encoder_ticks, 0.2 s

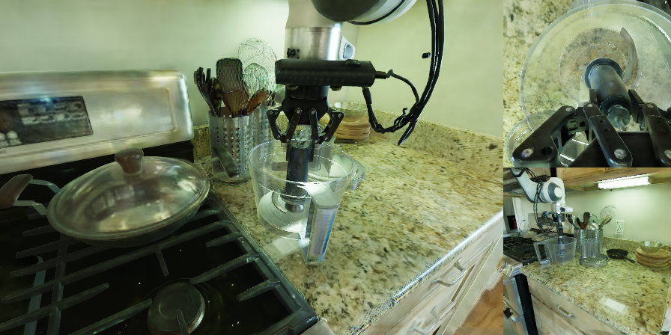R joints 10 14 12 -118 -2 132 55, 546 215 147, 0 2 -100, 53 85 1, 40. Camera 195 503 346, 79 -41 -45, -46 -89 0
2162,2208,2180,706,2021,3550,2675,40

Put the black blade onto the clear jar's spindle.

2167,2209,2174,687,2009,3568,2701,0
